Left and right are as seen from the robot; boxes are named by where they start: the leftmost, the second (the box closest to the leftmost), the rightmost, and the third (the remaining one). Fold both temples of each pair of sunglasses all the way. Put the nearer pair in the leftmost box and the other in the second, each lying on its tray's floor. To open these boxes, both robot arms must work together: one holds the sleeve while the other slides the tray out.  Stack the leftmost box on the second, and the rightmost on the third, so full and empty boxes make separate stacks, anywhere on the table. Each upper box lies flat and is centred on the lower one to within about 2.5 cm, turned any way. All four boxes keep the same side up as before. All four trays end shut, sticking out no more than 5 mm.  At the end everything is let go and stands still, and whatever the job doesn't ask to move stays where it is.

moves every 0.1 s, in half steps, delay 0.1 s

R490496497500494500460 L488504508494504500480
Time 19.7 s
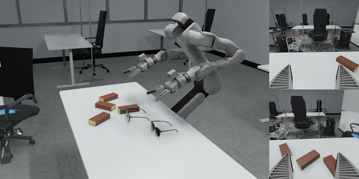C519 R485646762413536465465506594119e641597799 L523647641413538467465501594119e681594694

R478492495500488500460 L476508516492508501480
R453482487499472502460 L447516532482520503492
R434474479499460502460 L423524545472528502500
R415464473499454504460 L402528558466536503500
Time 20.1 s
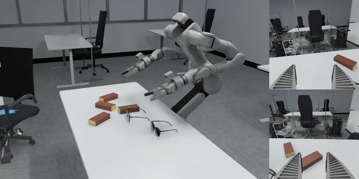C519 R480645761420537453452506588054e631608805 L517650646410535472474510596098e678601688

R405460470498448506460 L392528563462540505500
R401456472498446506473 L388528565462540505500
R401456475499446504494 L388528565462540505500
R422456471500446506500 L402524558464538506500
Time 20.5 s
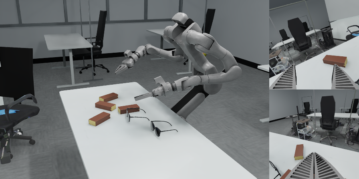C519 R463640755443536426423508564000e594629822 L496658660405529490500534594098e667617671

R439452470499446507500 L415522554464536506500
R471454457499446507500 L438518550466534503500
R486452457499446507500 L454512542469532503500
R499454455500446506500e363432526 L469510540468532504500
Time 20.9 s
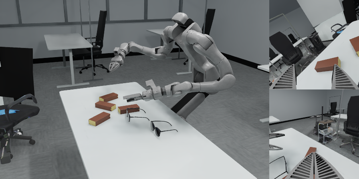C519 R456634747475534409405508529000e559626832 L482663672404526507521556580098e652625655

R493450458499448507500e362424515 L475512539468532504500
R493456468501454508500 L478514539469534503500
R486448473499460510500 L479512537466534503500
R486452476498472509500e416406516 L478512536463536503500
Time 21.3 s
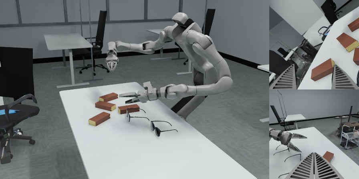C519 R459630737511533406401509492000e535614834 L478667681407527524536572559098e643625643

R476458498501484511500e438410518 L478512536462540505500
R475464502499494510500 L476510535459542505500
R479470503498500509500 L476510535456542505500
R494488500 L474508531454544506500
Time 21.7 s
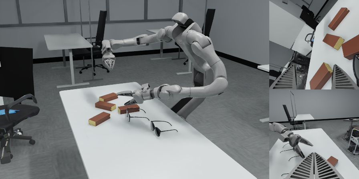C519 R457625735520533408402505481000e524602836 L476671691416534541547584526098e630622631

R500496500 L473508529454546506500
L471504528454546506500
L470502527452546507500
L467500527451548509500
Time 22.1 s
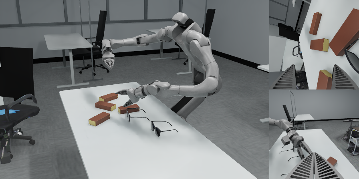C519 R457624735519533408402504481000e524601836 L474677699431549554547586482098e611617622

L465498526452548507500
L463494526454548508500
L460492529455548510500
Re497490503 L462494533455546510500
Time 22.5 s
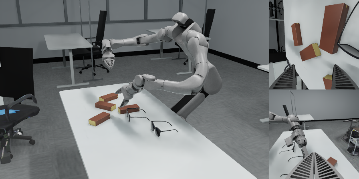C519 R457624735519533408402504481000e524601836 L472682705450566556531574440098e588613620

Re496490505 L462492533455546510500
R496494499 L465494536457544508500
L462494536460542508500
L465496539461542506500
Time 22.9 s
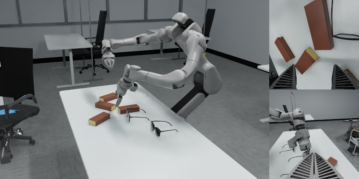C519 R457624735520533408402504481000e524600836 L467685711464581546504551414098e563605626

L467496540462540505500
L467496540465538505500
L468498541466536506500
L471498544469536506500
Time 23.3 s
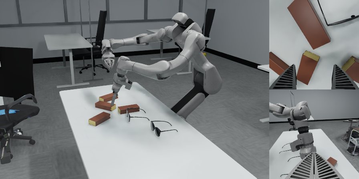C519 R457624735519533408402504481000e524600836 L463688716473591531478526406098e543594641

L474500546471534504500e429410597
L477500543473528504500e442408597
L462488533478522508500
L473490527485516506500
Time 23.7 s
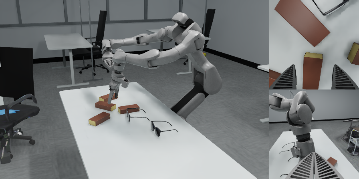C519 R457624735519533408402504481000e524600836 L459691723477596517457506410098e530580659

L489494522490512502500
L494498510494506500500e491468532
L497498503e496476515
L489490501
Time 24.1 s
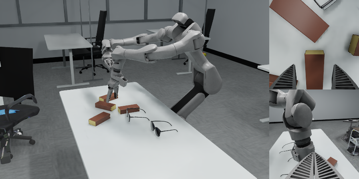C519 R457624735519533408402504481000e524600836 L457691726478597513451500413098e527573669

L496496502
hold
hold
L498538506
L494578510503500500500
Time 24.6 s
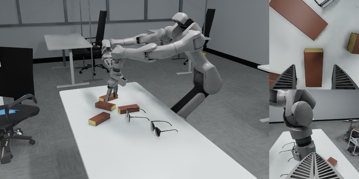C519 R457624735519533408402504481000e524600836 L456691726477596513451500413098e527573670

L497584510
L498568509
L499542507e502506538
L500522506e501498527
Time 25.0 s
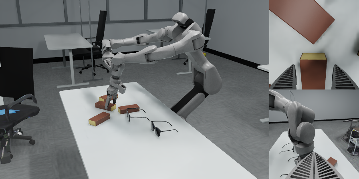C519 R457624735519533408402504481000e524600836 L455706727477596514451501413098e528576677

L492500504500500500460
L496498502500500500460
L498498499499502502476e501504496
L501500498499502502480
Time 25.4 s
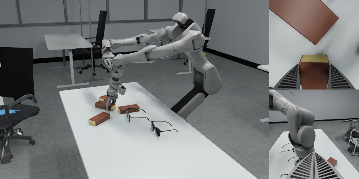C519 R457624735519533408402504481000e524600836 L454707728477596514451501413075e528576680

L505504497498500499481
L504504498498500499481
hold
hold
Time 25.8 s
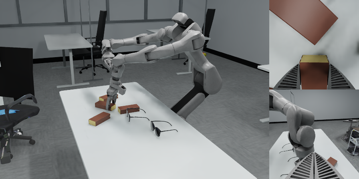C519 R457624734519533408402504481000e524600836 L454707728477596514451500413074e528576680

hold
hold
hold
L498484499
L498470499
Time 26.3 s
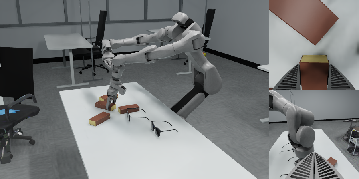C519 R457624734519533408402504481000e524600836 L455707728477596513450500413074e528576679

L495444488502502501490
L488426474502504501490
L472426440503510503490
L460432420505516504490
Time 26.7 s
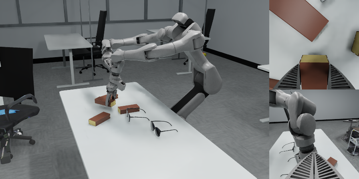C519 R457624734519533408402504481000e524600836 L454696725478596516448502415074e527571672

R501506493 L462448390505520507490
R504512485 L468458382506524508490
R509534461 L492468376509526508490e529446394
R515554439 L514468381511530509490e542450384
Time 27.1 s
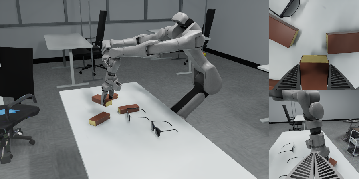C519 R457626732519533407402504481000e524602836 L449689705478595523434503425074e530562655

R523570417 L528468380511532512490
R523578404 L545474381512534510490
R524580397 L555478382514534509490
R523576394 L554476383514534509490
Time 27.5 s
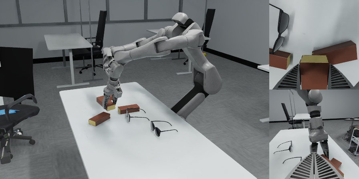C519 R461640715519533408402504481000e524610829 L457685682481591535417504445074e540555633

R525574396 L554478383512534510490
R521576397 L554480383512534510490
R516566412 L547482394512530507490
R515552423 L543488405509526508490
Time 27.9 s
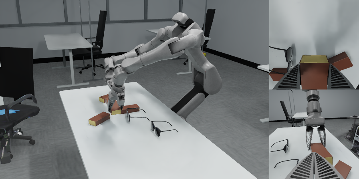C519 R466656695519533408402505481000e523620818 L469682659486587547405502468074e553555619

R508532450 L531496435506518505490
R506518471 L522500458506512502490
R499508489 L511500483502506501490
R500506497 L504502495e496494505
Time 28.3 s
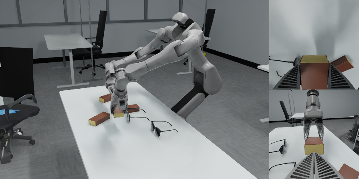C519 R467662686520532407402505481000e523624812 L475681648490584552402500480074e556558617

R500504500 Le493492505
R500506500 L490490502
R500506500 L493492502
R500506500 L496494502
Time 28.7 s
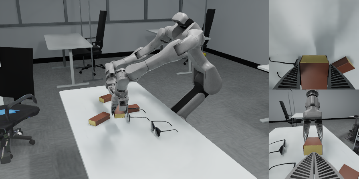C519 R467662686520532407402504481000e523624811 L475681647490585552402501480074e556558617

L497496500
hold
hold
hold
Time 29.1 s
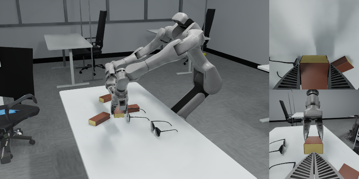C519 R467663686519533408402504481000e523625810 L475681647489585552402500480074e556557617

hold
R508506475
R514512449
R512514445
R509512452
R508512457 Le488488511
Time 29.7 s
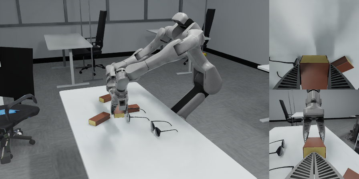C519 R470665677520533408402504481000e523626806 L475681647489585552402500480074e555557617

R508512457 Le484486513
R506512455 L489490501
R508512457
R505506473 L505506497
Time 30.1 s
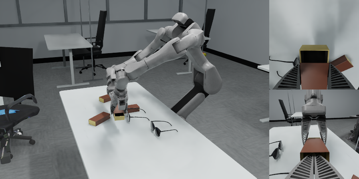C519 R471668669520533408402504481000e522628801 L474680648489585552402500480074e554556618

R501500490 L504504498
R491492529
R485484561
R481478578 Le487490513
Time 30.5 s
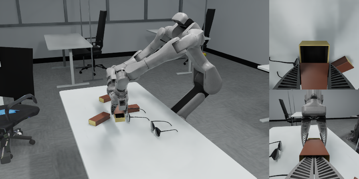C519 R471667669520533408402503480000e522628800 L475681647490585552402500480074e554555619

R486480579 Le486490514
R490516549510500501540 L491522498490502499490
R496552520520500501540e498500499 L501564496478500495490
R500566506524500502540e497504487 L511584499474500491490
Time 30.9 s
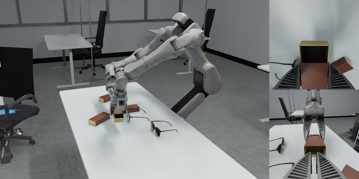C519 R468668681519538409402504481024e522625808 L474684647490587548402499480074e551554621

R499558502523500504540 L510580501474500491490
R497560500522500505540 L510582498472500492490
R494558500522502505540 L513584497472500492490
R496558502523502504530 L514564499484500494490
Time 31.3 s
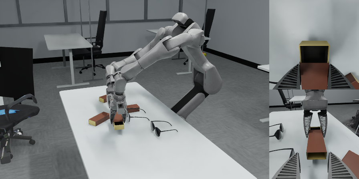C519 R469682682518553417402504481084e521626805 L473699646493595531402499479074e545556627

R499558502523500504516 L515546497495502496490
R496558499522500505505 L513528490e486510517
R494560500522502505500 L511516493e489502517
R499540473514502502500 L501504496498500499527
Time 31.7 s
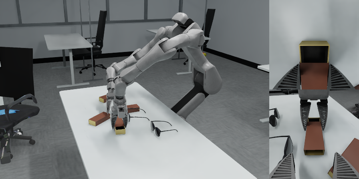C519 R469694682516566427402504481106e519625801 L475707646495596527402501480074e541559631

R505526447 L501504493498498499527
R500500500500500500500 L500500500500500500520
R500500500500500500500 L500500500
R493504505
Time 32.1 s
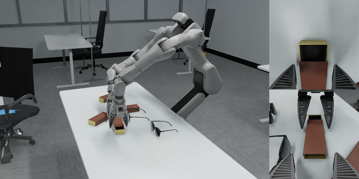C519 R469698678516569429402503481106e518626796 L474706647494596527402500481099e540559632

R504506495 L505502494
L508504494
R499504502 L508504494
L501502496
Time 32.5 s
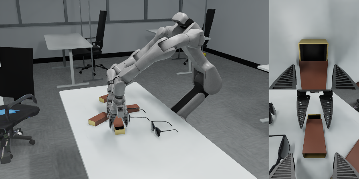C519 R469698678516569429402503482106e518626796 L474707647495596527402500481099e540559633

L498500496
hold
hold
hold
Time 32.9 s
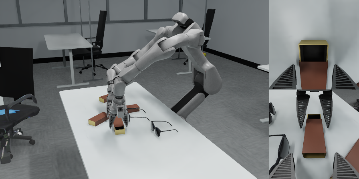C519 R469698678515569430402503482106e518626795 L474707647495596527402500481099e540559633

hold
R503506484509500502500 L506502474488500498500
R504510467519502503500 L513504451475500495500
R503506456523502504500 L512502442470500493500
R503500450522500505500 L511500444468500494500
R500498463512500505500 L507500461481502497500
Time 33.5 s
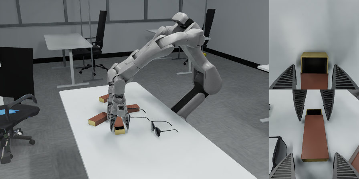C519 R471702673514579440401504483106e515625788 L477707637498599511402501480099e538556636

R496496476 L504498480
R498502493500500500460 L503500490
R500500497500500500460 L502500494
R500496497499500502468
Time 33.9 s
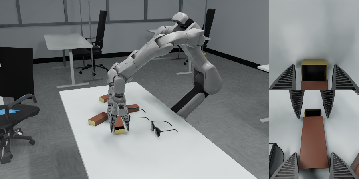C519 R470702669512581442401504484084e514624783 L477707633499600506402500480099e537555637

R500496497499500502473
R500500500500500500474
R502502501498500499474
L501500498500500500460
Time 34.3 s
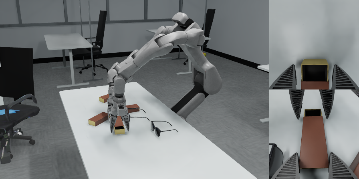C519 R470702669512581442401503484081e514624783 L477707633499600506402500481099e537555637

L503500500500500500460
R500496497 L502500501500500500475
R500496497 L502500501500500500486
L500500500500500500486
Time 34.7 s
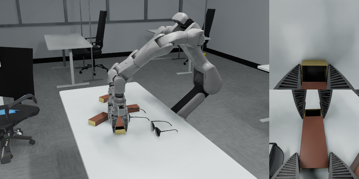C519 R470702669512581442401503484081e514624783 L477707633499600506402500480070e538555637

L502502501500500500486
R498496499 L507500470
R500494500 L514500436
L518498416
L518500419
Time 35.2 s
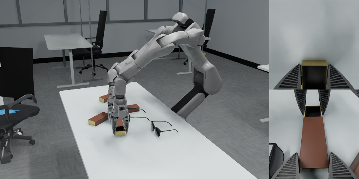C519 R470702669512580442401503484081e514624783 L479707625498600506402500481069e539556634

L520502420
L520500420
L516502438
L511502459
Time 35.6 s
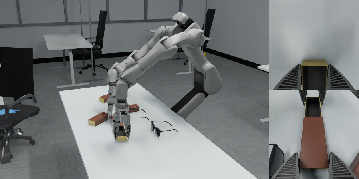C519 R470701669512580441401503484081e514624783 L482706609499600506402500481069e542558630

L508502478
L506502487
R499504502503500500527 L505502491500500500531e492504509
R499506502503500500527 L503502490498498499531e491502511
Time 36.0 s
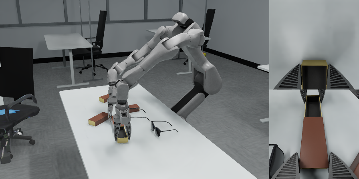C519 R471701669512580441401503484083e514624783 L483707605499600506402500481074e543560629

R496504502502500501522 L491494498500500500522
L493496502
hold
hold
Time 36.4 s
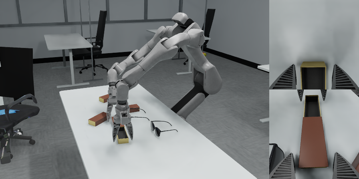C519 R470702669512580442401504484106e514624783 L483707604499600506402501481099e542560630

hold
hold
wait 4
R501484498 L500486500
R501470498 L500470500
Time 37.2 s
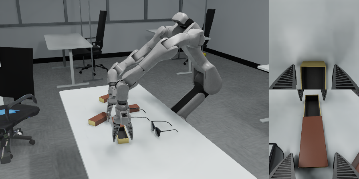C519 R471701669512581442401503483106e514624783 L483706604499600506402501481099e542559630

R506448505497502500500 L499444510499500502460
R514428509494504500500 L500428521499498502460
R544436522485506503460 L495430556500498503460
R574452533478508505460 L496442583500500503479
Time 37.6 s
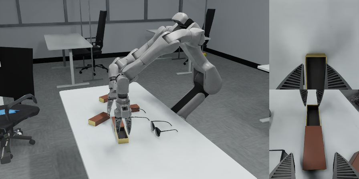C519 R472689669509578438401499484096e515623790 L484697610500600507402501480051e544550629

R612480550471510507460 L502458606502502501488
R630492557465512507460 L503468618
R646506550462512508460 L504474623
R644510537461512506471e682506619 L504476623500500500500
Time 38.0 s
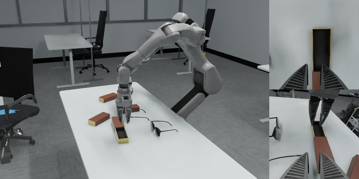C519 R489679675496560420401486495021e535630814 L485689633499600509402501480034e545538632

R635514519458512507486e675496584 L507480623
R628516506455512510500 L508482621500502503500
R611516499460512508500 L512488622
R593512495464510506500 L515494622502502501500
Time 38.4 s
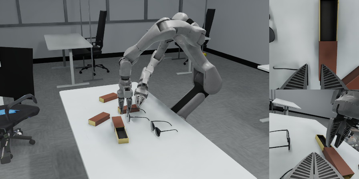C519 R511678677483532407403476509000e565631829 L486686660498599511402500480034e543532640

R559506495476508504500 L517502611
R535504498486506501500 L520508598501502498500
R516504500494502500500 L516508565
R510506501 L512506539
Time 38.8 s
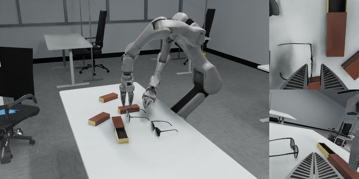C519 R521679677477516404405474518000e577632827 L488685682498599513402500481034e539532647

R504504501 L506504515
R503504503 L503502503
R503506503 L501502496
R503504503 L501502496
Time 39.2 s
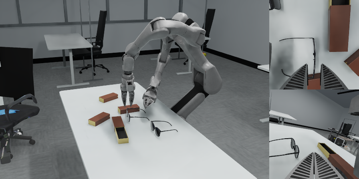C519 R522679677478516404405475518000e577632827 L489685686498599513402500482034e538532649

R503504503 L501502496
hold
hold
hold
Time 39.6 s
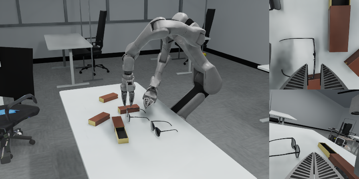C519 R522680677478516404405475518000e577632827 L489686686498599512402500481034e537533649

hold
L498532499
L496566499
L497572503
L500562506
L500542506
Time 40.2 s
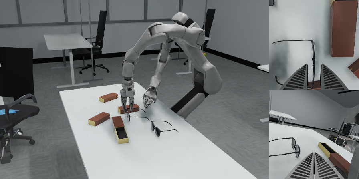C519 R522680677478516404405475518000e577632827 L489697685498599512402500481034e534540650

L500528506
L497514503502500501488
L496506502502500501488
L496502502502500501473
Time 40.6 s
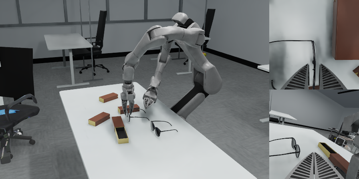C519 R522680677478516404405475518000e577632827 L489702686498599512402500481024e533544650

L497500500502500501479
L497500500500502500495
hold
hold
